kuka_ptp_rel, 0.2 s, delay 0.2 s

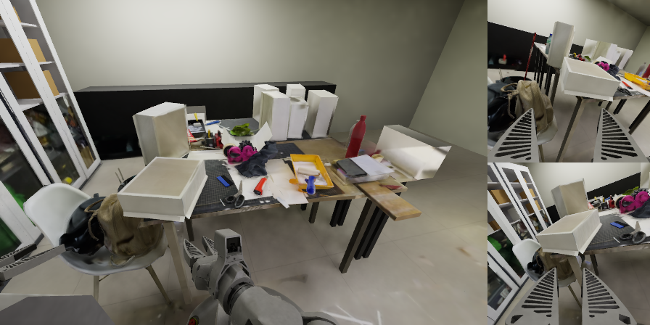R joints -91 -31 -59 -135 41 -19 -43, 133 161 113, 75 55 -36, 45 -83 -34, 45. L joints 123 29 -55 -88 -37 17 -64, 114 576 108, 90 -28 -33, -21 -95 24, 114. Base. Camera -235 23 590, 87 1 -50, 1 -100 0

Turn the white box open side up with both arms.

R: GRIP(44.4)
L: GRIP(114.0)
SET_base({forward 9.3, left 4.0, turn_left -0.50})
